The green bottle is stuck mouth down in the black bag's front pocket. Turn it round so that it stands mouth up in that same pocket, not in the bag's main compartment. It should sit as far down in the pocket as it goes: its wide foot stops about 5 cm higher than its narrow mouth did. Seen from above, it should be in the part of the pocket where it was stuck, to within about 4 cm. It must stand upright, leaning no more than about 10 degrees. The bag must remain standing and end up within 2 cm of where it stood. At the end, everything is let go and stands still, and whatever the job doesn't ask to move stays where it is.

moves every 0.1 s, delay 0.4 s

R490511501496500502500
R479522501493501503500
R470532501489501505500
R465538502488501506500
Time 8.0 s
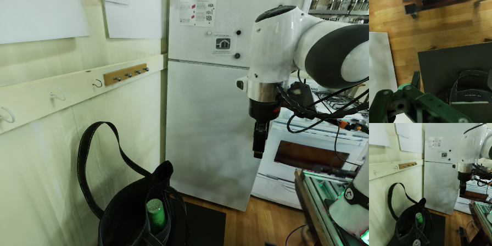C527 R559574360520597512462519410088e658468343

R463540503488501506500
R462539503489501507500
R460538503491501508500
R459536503492501509500
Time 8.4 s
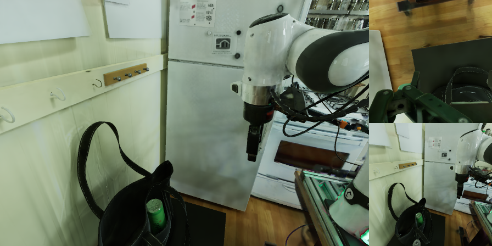C527 R555579360517598507461513409088e654468344

R460536503493501509500
R460536504494500510500
R460536504496499511500
R460536505497499511500
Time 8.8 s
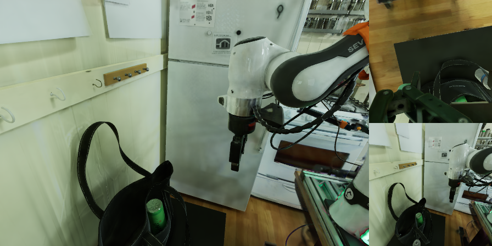C527 R545591360510599497459502409088e642468348

R460536504499499512500
R460537504500499512500
R460537503501498513500
R460537501502497514500
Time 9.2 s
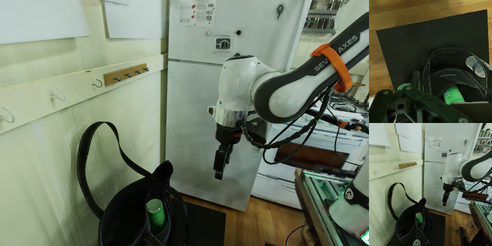C527 R534601360500600493459493409088e631469351

R459537501503497514500
R460536500504497514500
R460537501506496515500
R460537502508495516500
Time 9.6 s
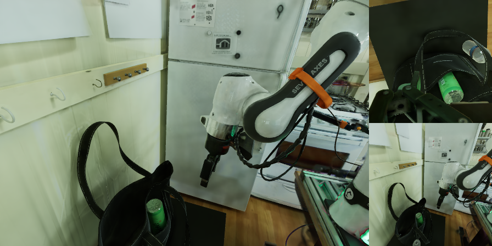C527 R523611362488599493460489409088e620473354

R464534503508495514500
R465535505509495515500
R463535506510495516500
R468529505509495513500
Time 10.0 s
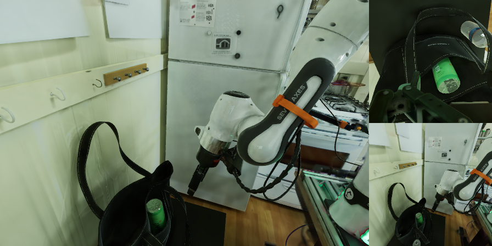C527 R513621362473596497464487407088e608479356

R470529505510495513500
R471526505510494513500
R473523506510494512500
R479518506508495509500
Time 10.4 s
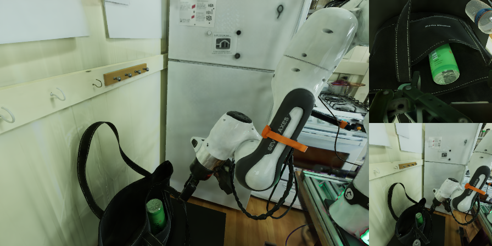C527 R503631362459591503470490405088e596488354

R482516507508496508500
R483512507508496508500
R485510507507496507500
R487509506506497506500
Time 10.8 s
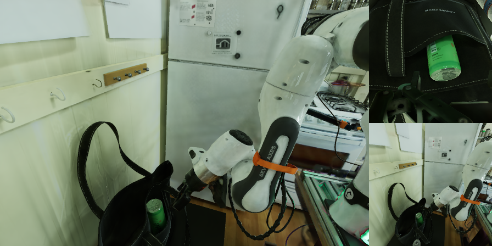C527 R497638362448585508475494403088e586498351

R489508506506497506500
R489507507506498506500
R490507506506498505500
R491507505506498505500
